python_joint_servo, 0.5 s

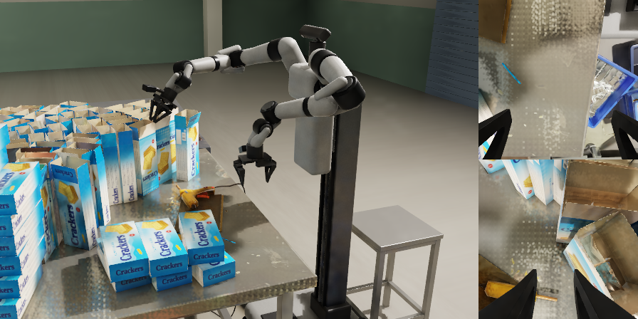R joints -58 54 -45 -95 87 51 19, 566 -236 334, 60 12 -79, 25 -97 4, 33. L joints -54 72 -75 -141 -7 57 -58, 303 181 194, -1 0 -100, -100 1 1, 89. Camera 919 1697 871, -32 -88 -34, -94 35 0
right.servo_j([-1.012, 0.948, -0.783, -1.666, 1.517, 0.891, 0.326])
right.gripper.move(0.033)
left.servo_j([-0.940, 1.265, -1.308, -2.455, -0.123, 1.002, -1.009])
left.gripper.move(0.089)

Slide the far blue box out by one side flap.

right.servo_j([-1.106, 0.884, -0.897, -1.530, 1.573, 0.785, 0.334])
